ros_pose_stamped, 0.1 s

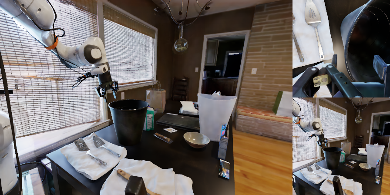R 492 175 327, 24 -1 -97, 97 -1 24, 64. Camera 85 -525 510, 70 68 -21, 70 -71 1
pose: {position: {x: 0.4915, y: 0.1748, z: 0.3268}, orientation: {x: 0.707, y: 0.697, z: 0.081, w: 0.087}}
gripper: {position: 0.0637}

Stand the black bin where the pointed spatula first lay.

pose: {position: {x: 0.4741, y: 0.1762, z: 0.3708}, orientation: {x: 0.706, y: 0.700, z: 0.077, w: 0.077}}
gripper: {position: 0.0878}
